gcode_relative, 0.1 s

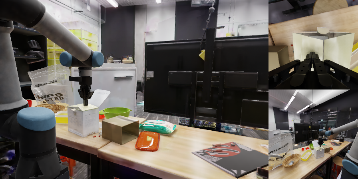R 402 131 185, 1 0 -100, 23 97 1, 1. Camera -403 -569 396, 89 43 -12, 43 -90 2

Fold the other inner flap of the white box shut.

G91 G1 X-0.5 Y0.0 Z-0.2 A0.0 B0.0 C0.0 S0.0
